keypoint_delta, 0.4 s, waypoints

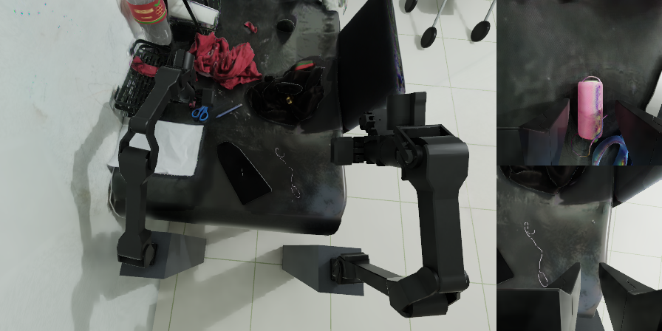R 282 573 228, -2 91 41, 100 0 4, 16. L -199 828 522, 4 95 31, 99 0 -12, 38. Camera 847, 1 95 31, 100 -1 0

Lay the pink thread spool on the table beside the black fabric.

R500500500495500500504500501 L500501500496500501505500500
